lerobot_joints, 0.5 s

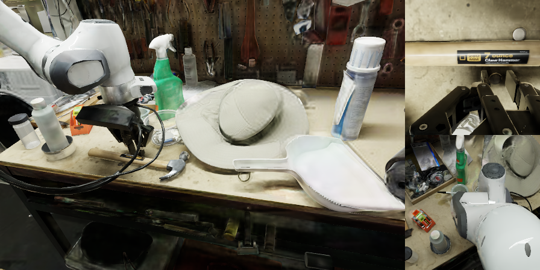R joints -21 12 -7 -132 3 146 -26, 468 -249 13, 1 -1 -100, 8 100 0, 27. Camera -18 -617 437, 78 27 -56, 27 -96 -8
{"j1.pos": -20.9, "j2.pos": 12.2, "j3.pos": -7.0, "j4.pos": -131.8, "j5.pos": 2.9, "j6.pos": 146.2, "j7.pos": -26.1, "grip.pos": 31}

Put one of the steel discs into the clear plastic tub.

{"j1.pos": -21.1, "j2.pos": 12.6, "j3.pos": -6.9, "j4.pos": -131.3, "j5.pos": 3.0, "j6.pos": 145.9, "j7.pos": -26.5, "grip.pos": 31}
